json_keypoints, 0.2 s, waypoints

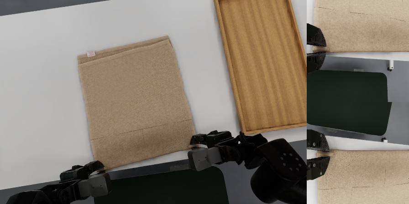R 288 -127 20, 16 39 -91, 97 9 21, 9. L 257 171 19, 22 -36 -90, -97 -9 -21, 9. Camera 229 12 996, 22 -3 -98, -14 -99 0
{"right": {"points": [268.7, -173.5, 128.4, 274.0, -128.0, 16.6, 302.3, -125.4, 22.7]}, "left": {"points": [230.1, 214.1, 127.3, 242.9, 169.4, 15.8, 271.1, 172.0, 21.7]}}

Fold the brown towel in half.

{"right": {"points": [268.7, -173.5, 128.4, 278.4, -127.6, 17.5, 297.9, -125.8, 21.8]}, "left": {"points": [229.7, 215.8, 125.8, 246.4, 171.8, 14.9, 265.9, 173.6, 18.9]}}
